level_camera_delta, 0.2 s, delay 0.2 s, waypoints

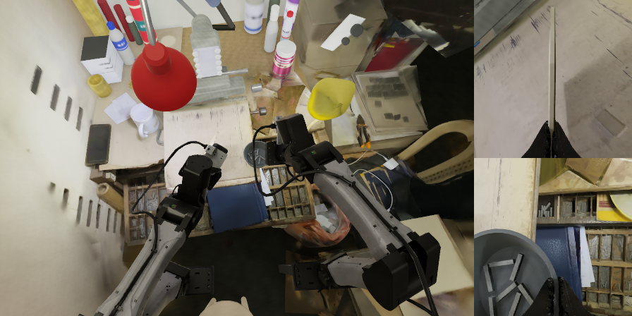R 108 680 316, -27 84 46, 96 21 16, 6. L -97 663 285, 2 58 82, 84 44 -33, 3. Camera 842, 0 92 40, 100 0 0

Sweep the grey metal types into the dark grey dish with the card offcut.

R469498504501509499494 L492497501505514513497
